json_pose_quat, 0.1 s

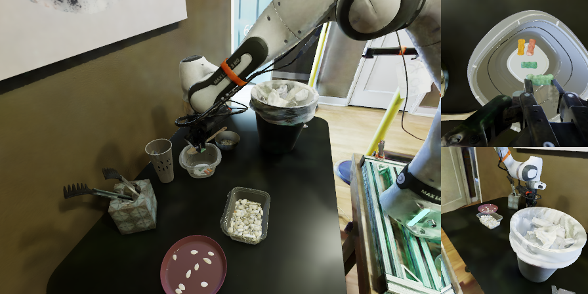R 697 -24 131, 1 -1 -100, 30 95 -1, 25. Camera 352 564 655, 32 -72 -61, -93 -38 -3
{"arm": {"position": [0.697, -0.024, 0.131], "rotation": [0.007, 0.152, 0.988, -0.004], "gripper": 0.025}}

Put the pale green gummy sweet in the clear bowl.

{"arm": {"position": [0.714, -0.034, 0.083], "rotation": [-0.002, 0.153, 0.988, -0.002], "gripper": 0.000}}
